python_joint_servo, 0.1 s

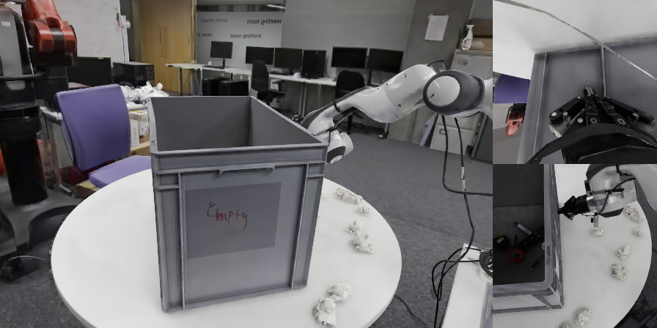R joints -20 49 13 -88 85 144 -128, 802 -37 132, 65 55 -52, -66 75 -2, 0. Camera 185 886 649, 56 -74 -37, -78 -62 5
arm.servo_j([-0.355, 0.847, 0.225, -1.540, 1.483, 2.511, -2.229])
arm.gripper.move(0.000)

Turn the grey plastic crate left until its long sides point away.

arm.servo_j([-0.291, 0.903, 0.228, -1.443, 1.457, 2.534, -2.144])
